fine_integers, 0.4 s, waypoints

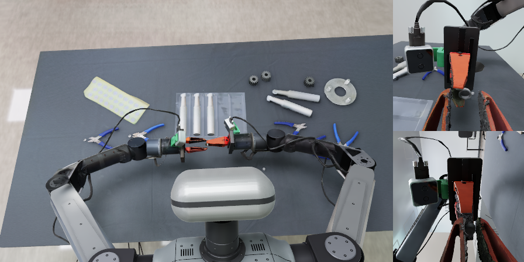R 396 -13 178, 3 100 0, 0 0 -100, 9. L 395 12 177, -3 -100 0, -100 3 0, 22. Camera 28 43 1165, 39 -1 -92, -7 -100 -2
39607,-1302,17788,-15750,258,-242,921,39539,1231,17655,11908,-12240,11913,2222

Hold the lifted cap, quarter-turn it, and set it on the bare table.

39606,-1302,17788,-15750,259,-242,0,39493,925,17686,11888,-12259,11919,2170
